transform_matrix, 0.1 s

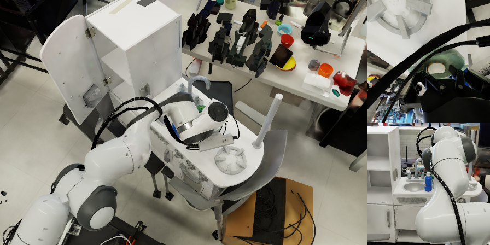R 807 -149 323, 24 26 -93, -73 68 1, 74. Camera 220 -415 1434, 45 27 -85, 51 -86 0
matrix: -0.636 -0.734 0.238 0.807 -0.685 0.679 0.264 -0.149 -0.356 0.005 -0.934 0.323; gripper: 0.074

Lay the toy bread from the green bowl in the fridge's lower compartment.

matrix: -0.639 -0.735 0.228 0.808 -0.690 0.678 0.253 -0.150 -0.341 0.005 -0.940 0.317; gripper: 0.075
